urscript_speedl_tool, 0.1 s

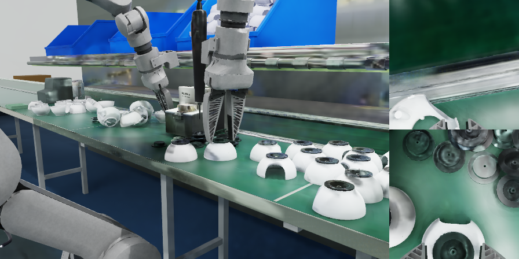R 58 171 774, -8 98 16, 89 0 46, 49. L -90 187 1207, 28 90 35, 56 14 -82, 17. Camera 224, 0 20 98, 100 1 0

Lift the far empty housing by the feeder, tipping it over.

speedl(in_tool([0.000, 0.000, 0.000, 0.00, 0.00, 0.00]), a=5) # right
rq_move(148) # right
speedl(in_tool([-0.007, 0.004, 0.002, 0.01, 0.02, 0.02]), a=5) # left
rq_move(248) # left
